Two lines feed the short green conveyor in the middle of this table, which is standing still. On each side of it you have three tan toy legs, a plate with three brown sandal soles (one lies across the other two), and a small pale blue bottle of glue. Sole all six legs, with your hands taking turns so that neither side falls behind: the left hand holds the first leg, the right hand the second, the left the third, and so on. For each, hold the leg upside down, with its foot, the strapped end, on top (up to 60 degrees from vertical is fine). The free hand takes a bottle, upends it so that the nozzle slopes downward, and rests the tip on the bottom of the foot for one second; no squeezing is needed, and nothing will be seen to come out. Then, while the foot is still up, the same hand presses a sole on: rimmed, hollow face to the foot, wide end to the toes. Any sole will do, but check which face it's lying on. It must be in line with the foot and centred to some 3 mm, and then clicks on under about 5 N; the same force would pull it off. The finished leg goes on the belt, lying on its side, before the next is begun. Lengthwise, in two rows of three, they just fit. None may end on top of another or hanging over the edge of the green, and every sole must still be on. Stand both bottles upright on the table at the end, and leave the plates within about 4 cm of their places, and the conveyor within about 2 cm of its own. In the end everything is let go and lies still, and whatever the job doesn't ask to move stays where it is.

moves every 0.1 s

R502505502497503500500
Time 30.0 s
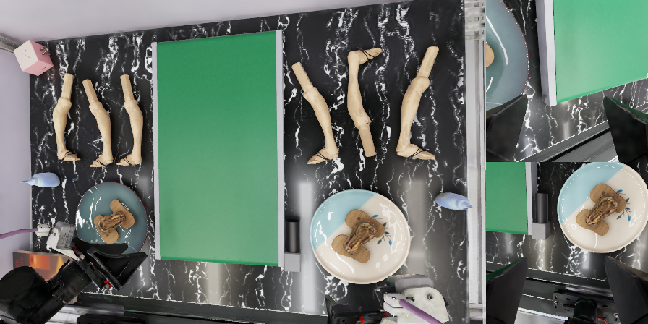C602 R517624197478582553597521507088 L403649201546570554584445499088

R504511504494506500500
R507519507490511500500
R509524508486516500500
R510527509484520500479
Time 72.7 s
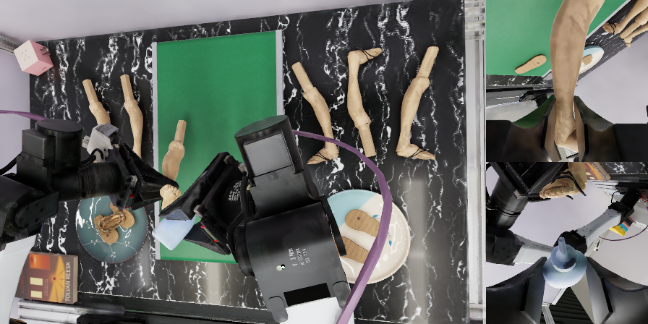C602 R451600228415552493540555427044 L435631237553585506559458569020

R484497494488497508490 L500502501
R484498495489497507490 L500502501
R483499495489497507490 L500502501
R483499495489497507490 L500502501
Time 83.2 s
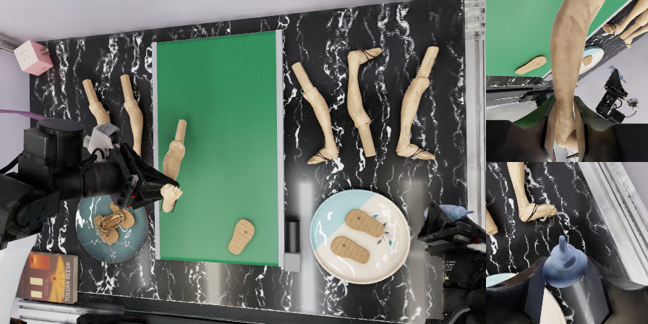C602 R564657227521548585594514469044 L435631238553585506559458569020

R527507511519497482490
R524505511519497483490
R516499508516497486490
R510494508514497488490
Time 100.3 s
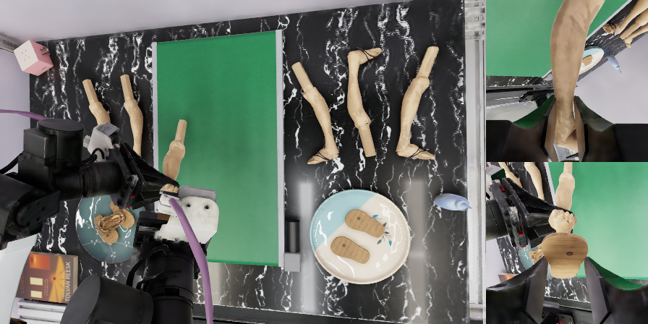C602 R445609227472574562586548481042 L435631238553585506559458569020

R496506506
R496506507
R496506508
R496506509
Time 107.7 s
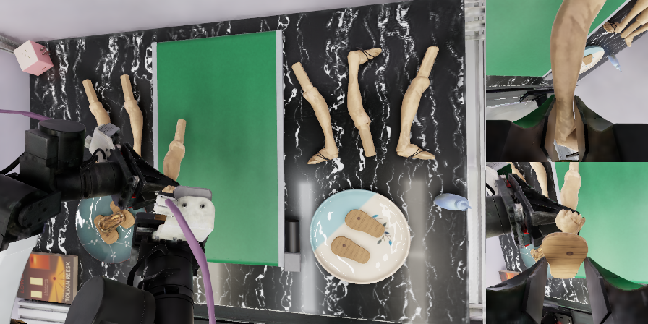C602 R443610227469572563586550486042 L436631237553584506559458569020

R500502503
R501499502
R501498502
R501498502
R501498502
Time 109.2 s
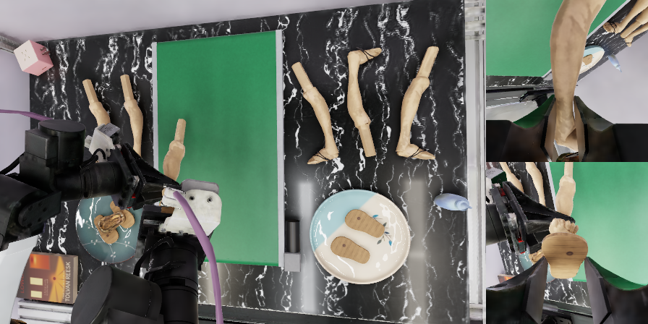C602 R445610229471572563586549484042 L436631237553584506559458569020

R498505501
R498505501
R498504500
R498505499
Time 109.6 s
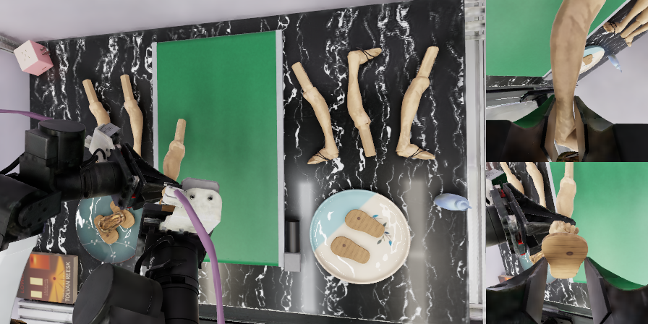C602 R445611230471572563585549484042 L436631237553584506559458568020

R498503499
R498500499
R498497499
R498496499
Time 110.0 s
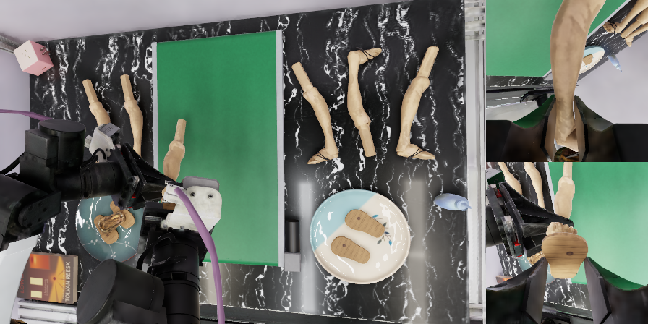C602 R445612230471572563586549484042 L436631237553584506559458568020

R499497498
R500498498
R500498498
R500498498
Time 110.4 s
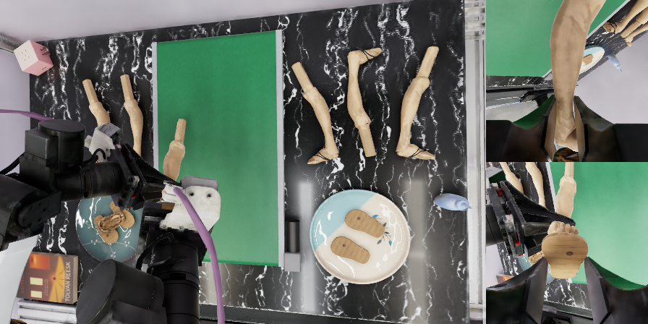C602 R445612230470572563586549485042 L436631237553584506559458568020

R500498499
R501498499
R501498499
R500500500
R499501502500499500490
R499503503
R498504504
R498506507
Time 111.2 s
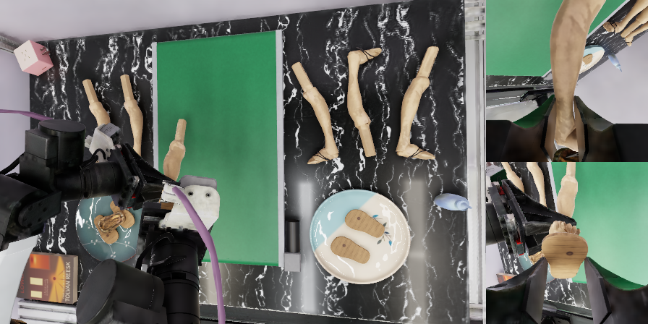C602 R444612230469571563586550486042 L436631237553584506559458568020

R497509508
R497509508
R497512508
R496515509
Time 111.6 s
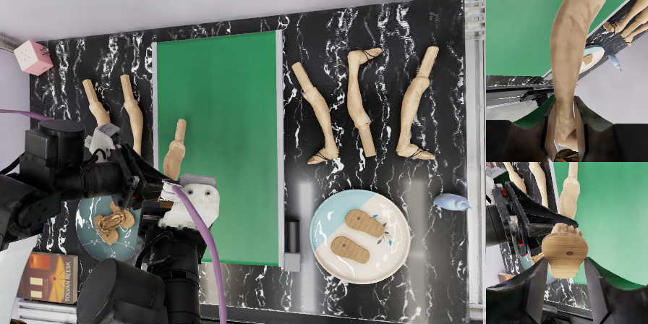C602 R444612230468571563585550486042 L436631237553584506559458568020

R495517511
R495518513
R495517513
R495516512
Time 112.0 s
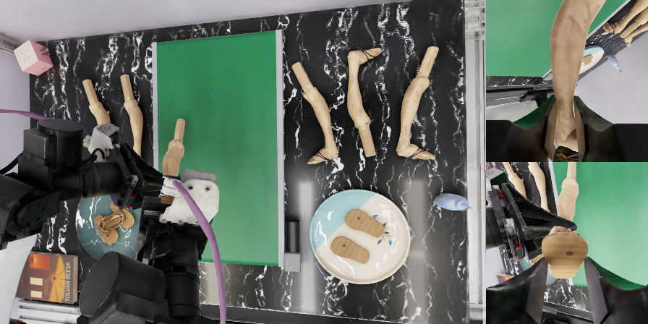C602 R444613231468571563585550486042 L435631238553584506559458569020

R496513509
R497511508
R497511508
R497511508
R497511507
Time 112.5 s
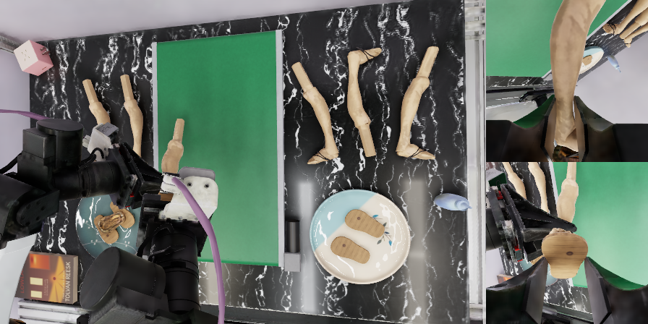C602 R443614232468571563585550487042 L435631238553585506559458569020

R498510506
R500508504 L503498499
R502505502 L504498498
R503503500 L505497497
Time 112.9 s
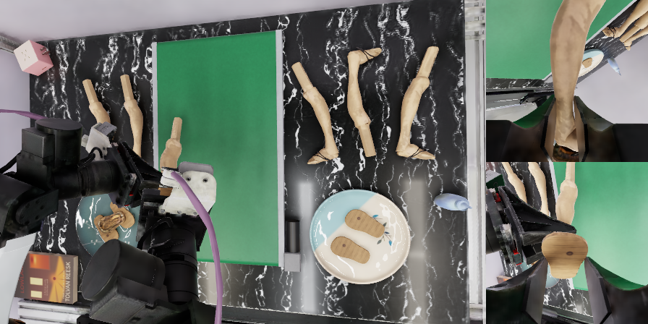C602 R442616233468571563585551487042 L434632238552585507559458569020

R503503500 L504497497
R503503500 L504497497
R503503500 L504497497
R502503500 L504497497
R502503500 L504497497
R502503500 L504497497
R502503500 L504497497
R502503500 L504497498
R502503500 L504497498
R502503500 L504497498
R502503500 L503497498
R502503500 L503497498
R502503500 L503497498
R502503500 L503497498
R502503500 L503497499
R502503500 L503497499
R504498495 L503497499
R507492490 L503497499
R509487486 L503497500
R510483482 L502497500
R506482481501500500490 L499498502
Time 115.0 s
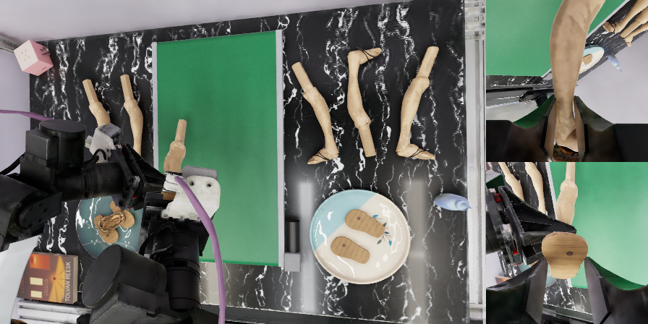C602 R444614232470572563586549485042 L437631237554584506559458569020

R501482481502499500490 L495501503
R499484483503499501490 L492503505
R499485486 L491503505
R500486486502498502490 L491504506500498502490
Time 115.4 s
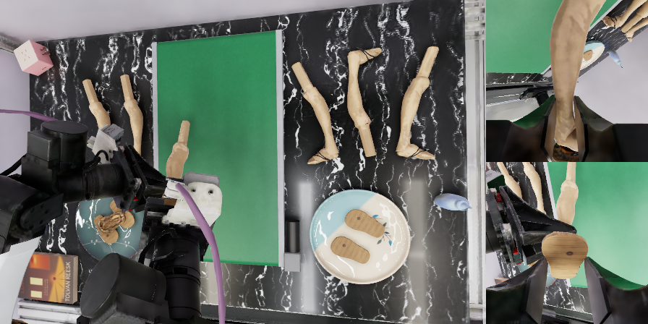C602 R445614231471571564586549484042 L438630236555583505560457568020

R499486487502498502490 L491504506500497502490
R499486487501498502490 L492504505500497502490
R499486487501498501490 L493504504500498502490
R499486488 L493504505500498503490
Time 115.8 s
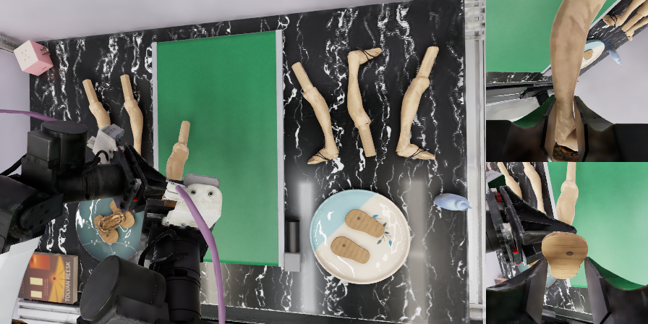C602 R445613231471571564586549484042 L438630236555583504560457567020

R499487489501498502490 L493504505501498503490
R499488490501497502490 L493504506501497503490
R499490492500497502490 L493506507501497503490
R498492494 L493507507502497504490
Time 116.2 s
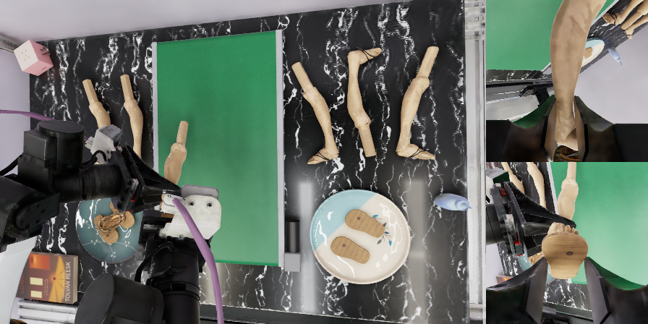C602 R446610228471570565586549486042 L436629236556583504559457568020

R498499498 L496507506502498504490
R495502503 L502506502502500503490
R495501506 L503505499
R495501506 L504504498
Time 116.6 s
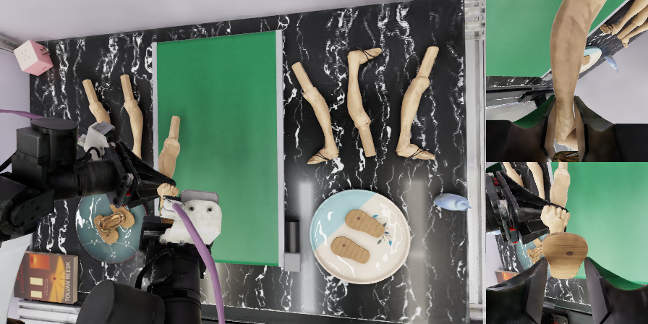C602 R446610226469571563586549487042 L434630239554584507558457569020

R496501507 L505503496
R497501507 L504501496
R497500507 L504500497
R498499506 L502500498
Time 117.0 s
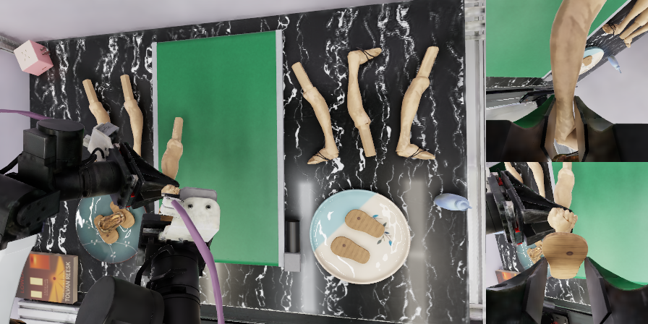C602 R445611226469571563586549487042 L435631238553585507559457569020

R498498505
R499496503
R500496502
R500498500
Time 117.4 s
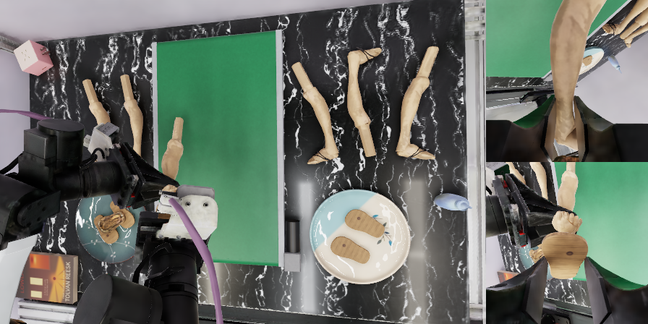C602 R444610227468570564586550487042 L435631238553585507559458569020

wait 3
R503501501
R505502503501500501490
R504504504
R502506505
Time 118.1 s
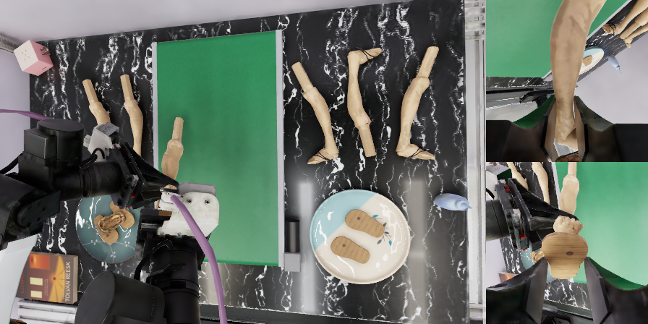C602 R444610229468569564585551488042 L435631238553585507559458569020

R501508503
R500506500
R501507499
R502509498
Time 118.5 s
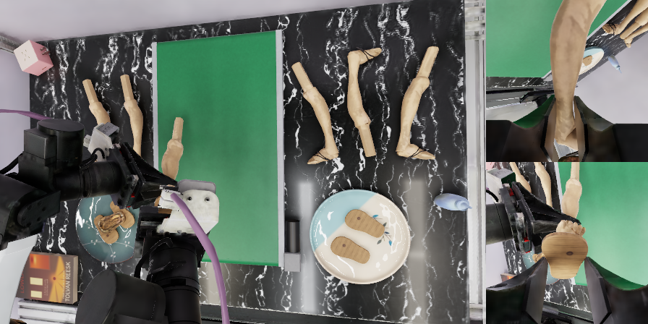C602 R444610230467568566584552488042 L435631238553585507559458569020

R502509498
R503510498
R503508498
R502504498
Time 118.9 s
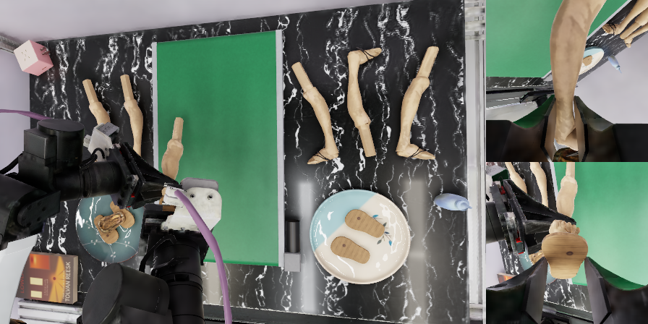C602 R444612230468570564585551488042 L435631238553585507559458569020

hold
R500497499
R500497499
R500498499
R500498499
R500498499
R500498499
R500498499
R501498499
R501498500
R500499501
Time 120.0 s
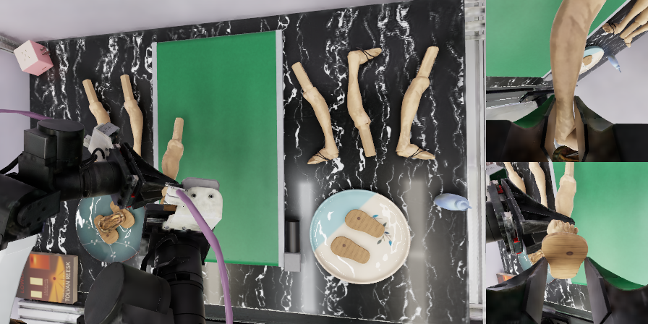C602 R445613230468570564585551488042 L435631238553584507559457569020

R499499503
R498501504
R497503506
R496505507
R496508509
R496509508
